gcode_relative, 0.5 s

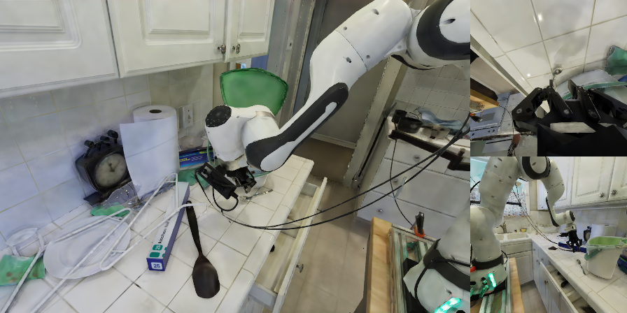R 579 -28 89, -5 -44 -90, 96 -26 8, 41. Camera 313 559 586, 40 -77 -50, -86 -50 7

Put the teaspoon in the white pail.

G91 G1 X-0.9 Y-15.0 Z-29.2 A2.6 B-0.8 C0.4 S40.6
